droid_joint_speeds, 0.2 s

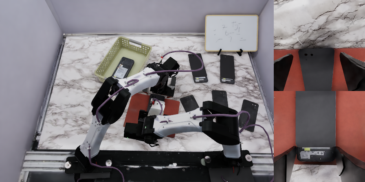R joints 77 114 72 -48 48 92, 171 14 33, 71 -17 -68, -25 -97 -2, 76. L joints -47 126 98 -45 -10 -31, 330 -26 41, 34 -10 -94, -25 -97 1, 92. Camera -155 76 940, 49 0 -87, -3 -100 -2

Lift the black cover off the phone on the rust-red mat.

[0.00, 0.00, -0.02, 0.02, 0.00, 0.00, 0.33, 0.00, 0.03, -0.06, 0.09, 0.00, 0.00, 0.00]
